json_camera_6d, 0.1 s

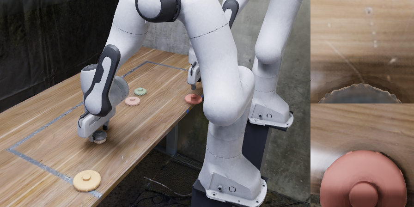R 198 -96 1489, 0 87 50, 39 -46 80, 76. L -225 117 1243, 0 87 50, 46 -44 77, 75. Camera 757, 0 -87 -50
{"right": {"position": [0.198, -0.096, 1.489], "rotation": [-0.919, -0.195, 0.342, 0.393, -0.461, 0.795], "gripper": 0.076}, "left": {"position": [-0.225, 0.117, 1.243], "rotation": [-0.886, -0.226, 0.405, 0.463, -0.441, 0.769], "gripper": 0.075}}

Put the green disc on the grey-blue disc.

{"right": {"position": [0.197, -0.096, 1.489], "rotation": [-0.919, -0.195, 0.342, 0.393, -0.461, 0.795], "gripper": 0.078}, "left": {"position": [-0.224, 0.099, 1.232], "rotation": [-0.886, -0.227, 0.404, 0.463, -0.441, 0.769], "gripper": 0.078}}
